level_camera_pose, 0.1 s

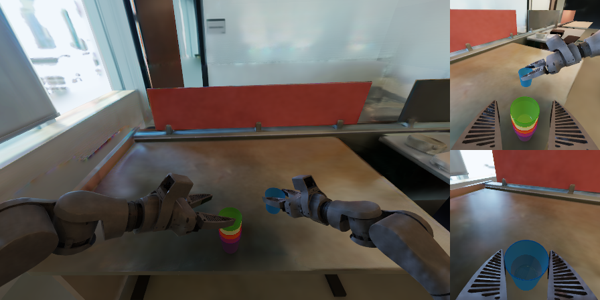R 186 538 523, -36 53 77, 91 0 42, 85. L -27 431 370, 67 53 51, 60 0 -80, 104. Base. Camera 668, -1 52 85, 100 2 0
R546634381464553577591500542085 L493608342567553551560500420104 B500500500

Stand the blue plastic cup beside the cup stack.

R544636377463553577590499544078 L493608342567554551560500420106
